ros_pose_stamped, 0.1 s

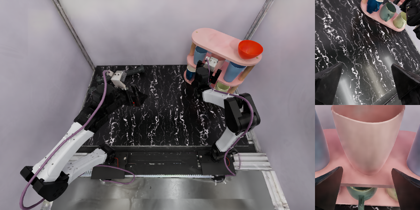R 473 -310 227, 77 -63 -1, -63 -77 2, 87. L 246 115 311, 76 -57 -29, -44 -80 41, 87. Camera -136 21 855, 51 0 -86, -2 -100 -2
right_pose: {position: {x: 0.4735, y: -0.3099, z: 0.2273}, orientation: {x: 0.672, y: -0.233, z: 0.660, w: 0.243}}
right_gripper: {position: 0.0872}
left_pose: {position: {x: 0.2461, y: 0.1148, z: 0.3113}, orientation: {x: 0.800, y: -0.082, z: 0.509, w: 0.306}}
left_gripper: {position: 0.0874}

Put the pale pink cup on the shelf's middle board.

right_pose: {position: {x: 0.4398, y: -0.2853, z: 0.2413}, orientation: {x: 0.666, y: -0.240, z: 0.663, w: 0.242}}
right_gripper: {position: 0.0874}
left_pose: {position: {x: 0.2461, y: 0.1148, z: 0.3115}, orientation: {x: 0.800, y: -0.082, z: 0.509, w: 0.306}}
